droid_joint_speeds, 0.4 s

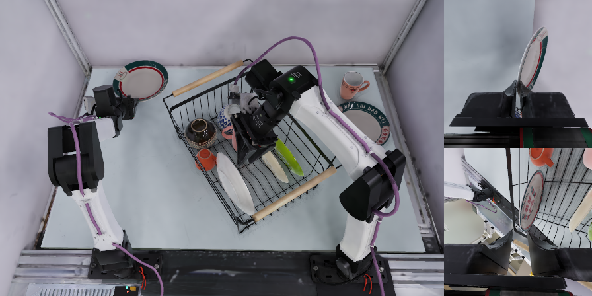R joints 37 106 112 -83 -30 12, 220 -23 239, -14 52 -85, 44 -73 -52, 34. L joints 9 115 65 16 3 -81, 534 346 73, 83 7 -55, 56 -5 83, 5. Camera -176 13 958, 51 3 -86, 2 -100 -2

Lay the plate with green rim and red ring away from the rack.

[0.00, 0.00, 0.00, 0.00, 0.00, 0.00, 0.60, -0.01, 0.00, -0.01, 0.00, -0.01, -0.01, 1.00]
